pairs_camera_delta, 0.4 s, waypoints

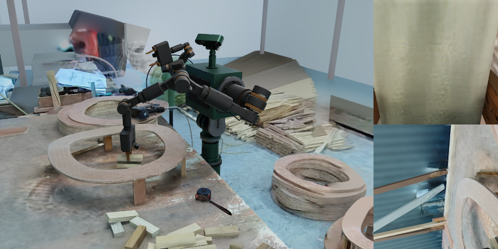R -240 -422 2247, -84 41 -36, 23 87 44, 72. L -292 163 1772, 0 94 34, -8 34 -94, 38. Base. Head 30 45. Camera 841, 0 -94 -34

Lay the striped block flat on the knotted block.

R: position x=+0 y=+0 z=+0 rotation rx=+0.0 ry=+0.1 rz=+0.0 | L: position x=+0 y=+6 z=+2 grip=-38
